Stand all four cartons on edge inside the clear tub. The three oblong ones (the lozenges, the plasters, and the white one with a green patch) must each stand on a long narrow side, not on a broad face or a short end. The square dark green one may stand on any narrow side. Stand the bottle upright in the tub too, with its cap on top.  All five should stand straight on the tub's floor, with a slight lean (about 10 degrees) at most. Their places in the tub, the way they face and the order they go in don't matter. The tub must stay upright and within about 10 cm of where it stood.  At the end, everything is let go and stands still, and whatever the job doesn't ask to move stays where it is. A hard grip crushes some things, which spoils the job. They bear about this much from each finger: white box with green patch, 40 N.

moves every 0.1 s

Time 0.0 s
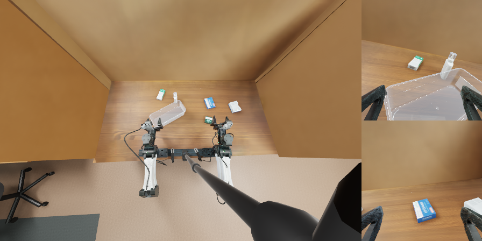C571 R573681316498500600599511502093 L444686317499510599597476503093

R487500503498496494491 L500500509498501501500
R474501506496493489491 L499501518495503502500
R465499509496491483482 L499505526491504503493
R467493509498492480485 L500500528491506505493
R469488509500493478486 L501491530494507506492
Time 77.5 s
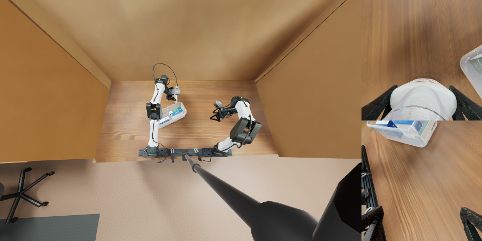C571 R566695327426568495542552575092 L485714383557582505498508400062

L501497500500500500482
L501497501501500500491
L501497501501500500491
L496477501503497501491
L491458503506494502490
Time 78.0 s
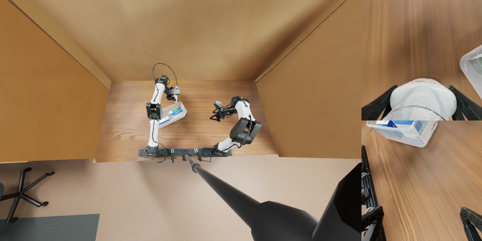C571 R566695327426568495542552575092 L485714383557582505498507400061

L484451502504486502490
L478445500503479501490
L474448499502474500490
L467456497500470499490
L469465495498470499490
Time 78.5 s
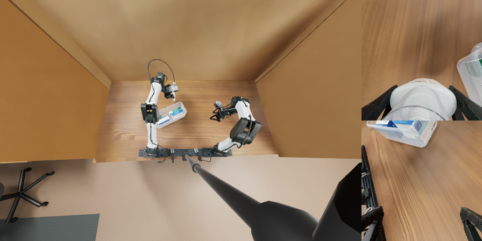C571 R566695327426568495542552575092 L479702382554582519521509403061

L473469494497470499490
L478468494498471499490
L479466494499471498490
L477466492500470498490
L476467491501470499490
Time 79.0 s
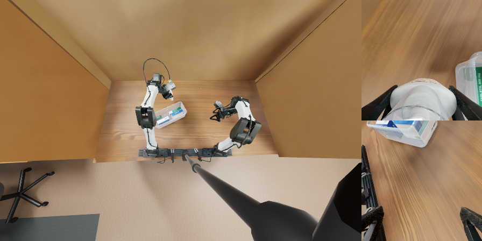C571 R566695327426568495542552575092 L474695380547582533551506414061

L476470488500469499490
L477472487500469500490
L478475485500469500490
L479476484501468500490
L481478482501468500490
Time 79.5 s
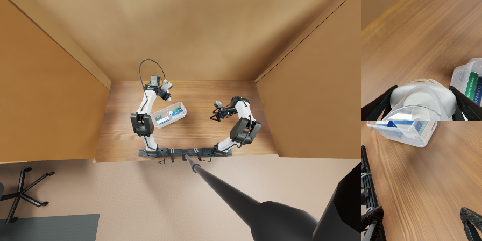C571 R566695327426568495542552575092 L467690374534582545577504436061

L482479481501468500490
L485480479502469500490
L486481479502469500490
L486483477502468500490
L485484478503467501490
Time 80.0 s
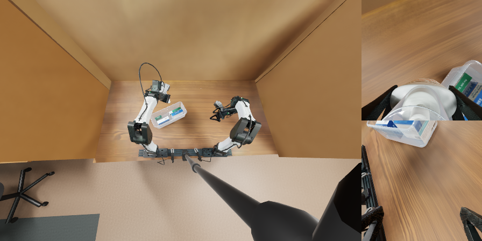C571 R566695327426568495542552575092 L465686365517584552594502465061

L484485477503467501490
L484485476504467501490
L483486475504466501490
L483487474504466502490
L482488472504466502490
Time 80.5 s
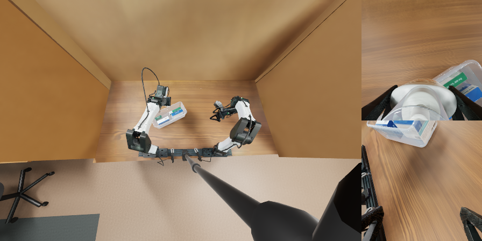C571 R566695327426567495542552575092 L465685355500585553600502497061

L482489472504466502490
L482490481505473502490
L483489484506475502490
L483490483505476502490
L485491481505477502490
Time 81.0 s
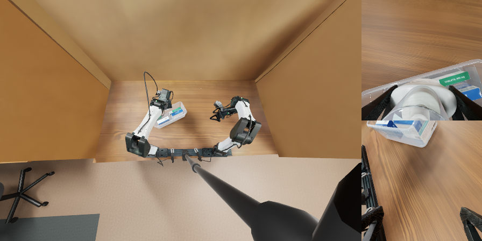C571 R566695327426567495542552575092 L463684347485586549597503524061

L486489487506482503490
L486490489506484503490
L486491489506485503490
L486490488506485503490
L486490488506486503490
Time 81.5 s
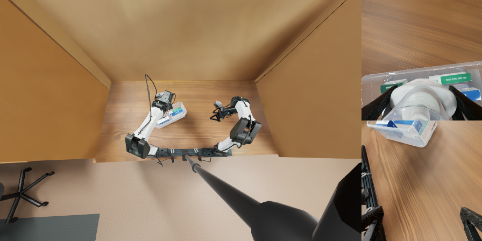C571 R566695327426567495542552575092 L463684342479586546593503538061

L486491488506486504490
L487491489505487504490
L487492492505489504490
L487491496506492504490
L488490498506494504490
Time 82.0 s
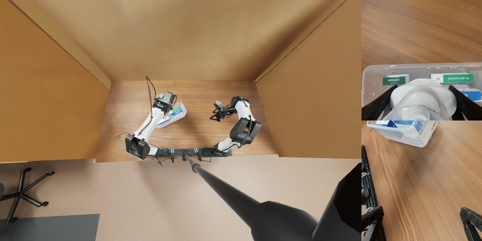C571 R566695327426567495542552575092 L463684340475586544589503546061

L488490498506495504490
L489490498506496504490
L489491498505496504490
L490492498505496504490
L493495499503497503490
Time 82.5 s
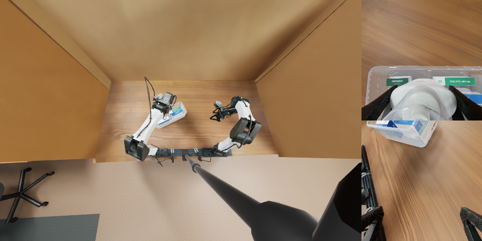C571 R566695327426567495542552575092 L461682339471584546587503549061

L496498500
L498500501
hold
hold
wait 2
L501510502500502499490
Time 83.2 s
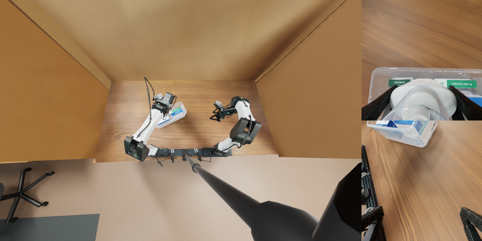C571 R566695327426567495542552575092 L460682340470583548587503550061

L501518504500503499490
L499531501497503499490
L499539499495503500490
L499531498495502500490
L498534498494501500490
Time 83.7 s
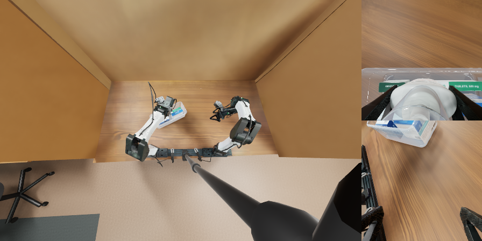C571 R566695327426567495542552575092 L461692340471582549588502548061

L498539500495501500490
L498547498494501501490
L497549495493501501490
L497543496494501501490
L497538496495501500490
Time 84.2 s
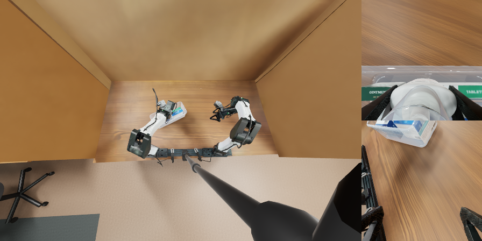C571 R566695327426567495542552575092 L461706340471582549588502548061

L497533497495501500490
L497530497495501500490
L497525497495501500490
L497521497495501500490
L498510497497500500490
